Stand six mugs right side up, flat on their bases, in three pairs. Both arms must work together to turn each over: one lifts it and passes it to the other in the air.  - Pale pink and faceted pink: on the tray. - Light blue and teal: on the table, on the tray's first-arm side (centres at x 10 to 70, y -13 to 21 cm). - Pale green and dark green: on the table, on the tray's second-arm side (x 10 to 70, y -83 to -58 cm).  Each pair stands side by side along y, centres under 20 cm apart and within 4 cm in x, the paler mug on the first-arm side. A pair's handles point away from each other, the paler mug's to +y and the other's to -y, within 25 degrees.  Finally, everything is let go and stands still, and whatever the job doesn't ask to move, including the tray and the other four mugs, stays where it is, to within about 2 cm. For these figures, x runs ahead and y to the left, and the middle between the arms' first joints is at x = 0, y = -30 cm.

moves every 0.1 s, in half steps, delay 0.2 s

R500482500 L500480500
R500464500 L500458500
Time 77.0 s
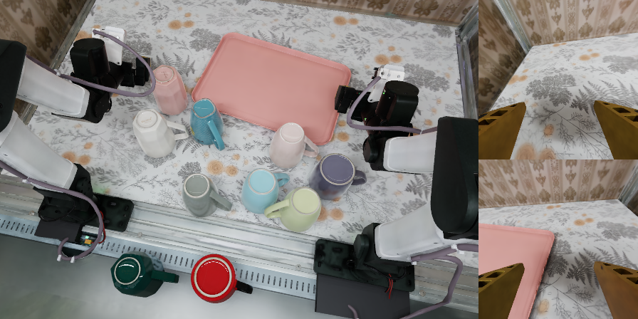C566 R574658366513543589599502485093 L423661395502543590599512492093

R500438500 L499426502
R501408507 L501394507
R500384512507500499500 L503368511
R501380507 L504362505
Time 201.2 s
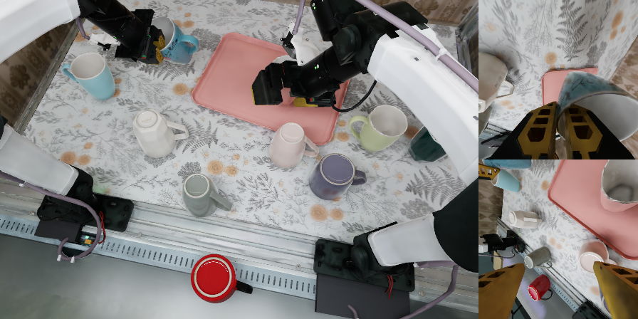C566 R516630338449585514584545529092 L455639374534590526519466592006

R539536471487474452500 L395532425451492553495
R540534469487474452500 L412550427455494544495
R541530467486474451500 L429562434460496535495
R542528466486474451500 L447566439467498527495
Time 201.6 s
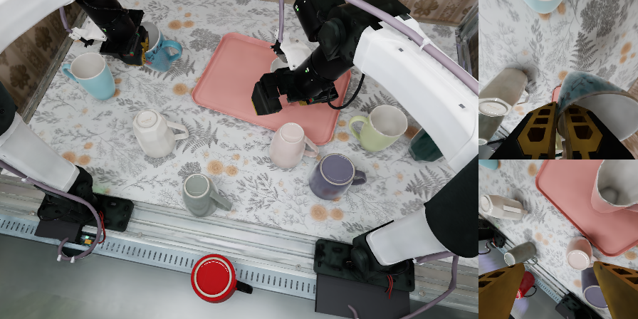C566 R519634338468594512588525541092 L444641372514598514518483597006

R543526467483474452500 L456574439469500524495
R538522468483480461500 L462560445473500520495
R535522469482484465500 L468552455480500516495
R533524468482486470500 L469546460481500515495
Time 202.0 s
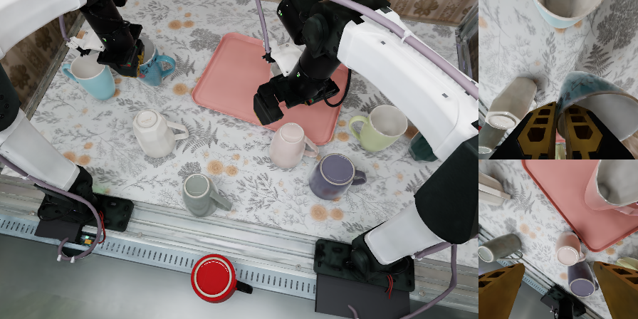C566 R521636337484598510585509552092 L440648369506600507518492598006

R529522468483488473500 L470544459481500515495
R523524470482490479500 L469542456480500516495
R521526470483494481500 L468542455478500515495
R519528469484496484500 L467542452478500515495
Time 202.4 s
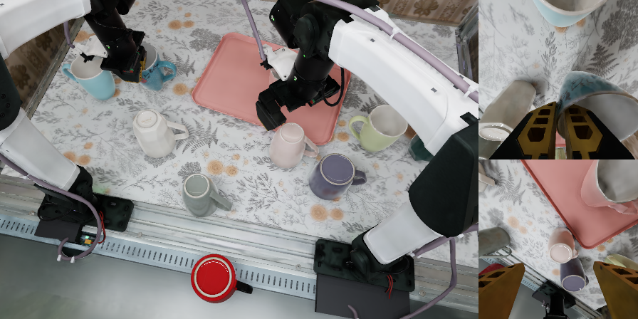C566 R524638337493599508583501556092 L440652369506600507518492598006

R517530468483496486500 L467542452478500515495
R517536468482496488500 L467542452478498515495
R517538468482498488500 L469540453478498515495
R515536472483498489500 L467536452478498515495
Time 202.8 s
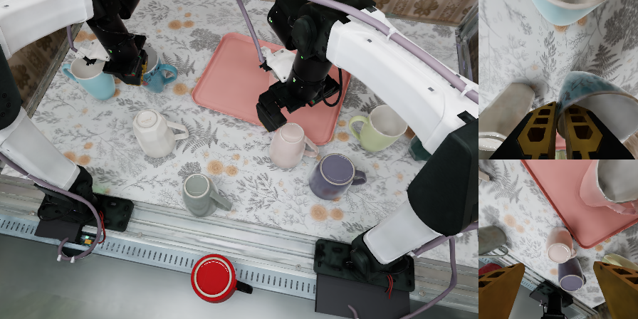C566 R524639337495600508582499558092 L440655369506600508519491598006

R514530474483498489500 L468530451478498515495
R513526475485498490500 L468526451478498515495
R513526475485498490500 L466524450478498515495
R513526475485498490500 L466524450477498517495
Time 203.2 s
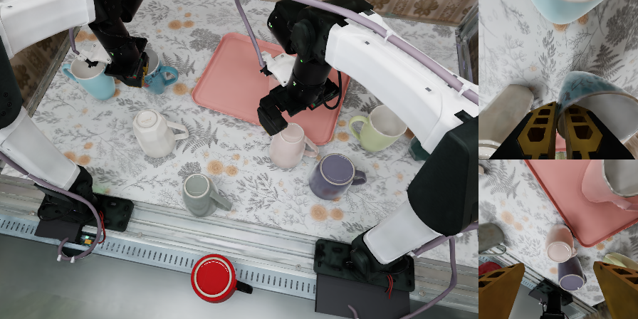C566 R525640336497600507581499558092 L440656370506599508519491598006

R512526474485498490500 L467524448475498516495
R510522478487500491500 L470520451478498515495
R507512483489500494500 L476514457480498512495
R508504486493500496500 L482508463484500509495
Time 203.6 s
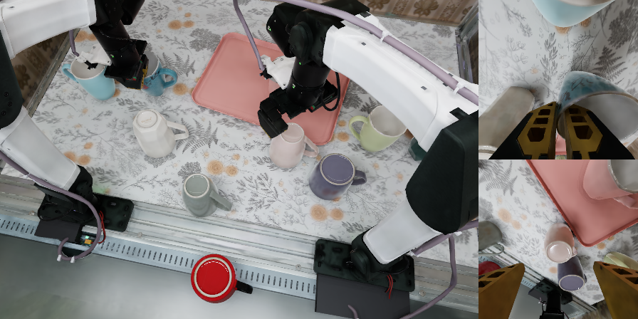C566 R525642335498600504581499559092 L439658369504600507518493598006

R507500488 L488502473485500506495
R507500488 L492502477489500503495
R505500491 L492502477489500503495
R503500495 L492502477489500503495
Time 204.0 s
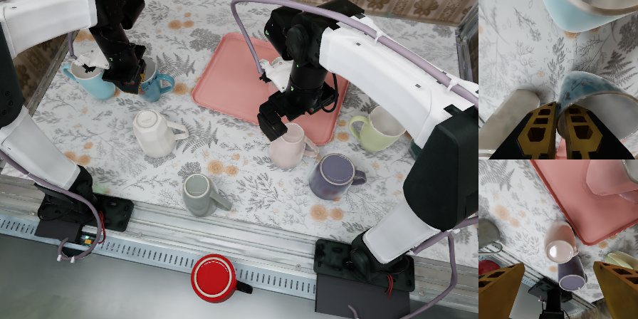C566 R526644334500600502581499559092 L437659367501600503518497598006

L491502479489500503495
L493502483492500502495
L496502486495500502495
L499502490
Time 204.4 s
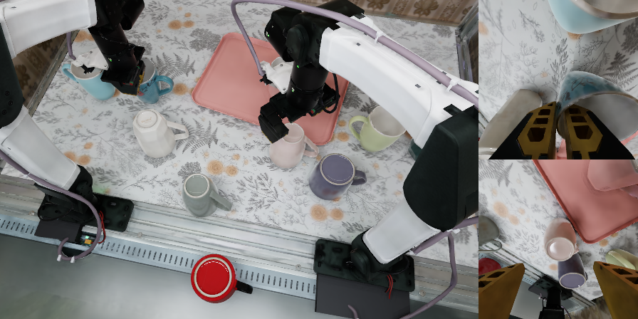C566 R526644333501600501581499559092 L436659365501600501518499598006

L499502493
L500502496
hold
hold
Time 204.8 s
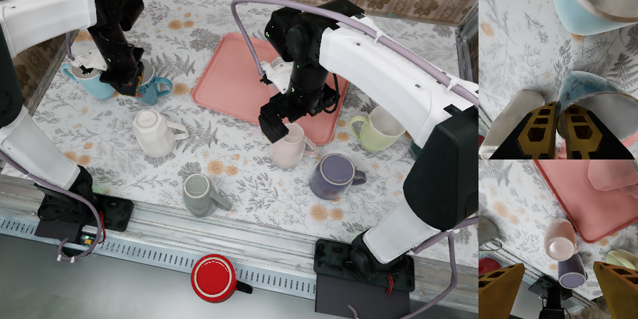C566 R526644333501600500581499559092 L436659364500600500518500598006

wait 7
R501514503 L501502498498500499540
R501532503 L501502498498500499540
R500548504 L504500502501500498528
R496556511 L508496518506500497500
R492554519509500505500 L509484521509500496500
R490552522511500506500 L509472521509500496500
